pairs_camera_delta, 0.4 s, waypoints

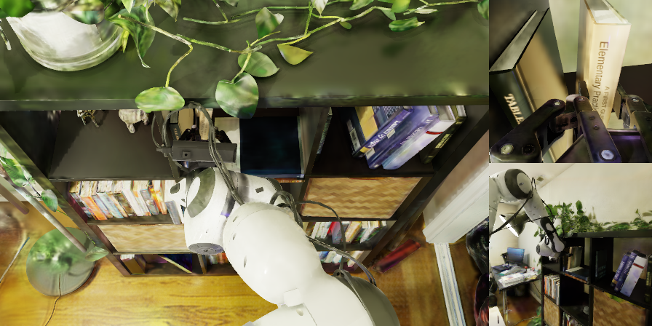R -96 -96 1156, -6 -78 62, 99 5 15, 28. Camera 1518, 0 -45 -89

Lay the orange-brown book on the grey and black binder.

position x=+5 y=+57 z=-90 rotation rx=-26.5 ry=+2.0 rz=+0.5 grip=-28
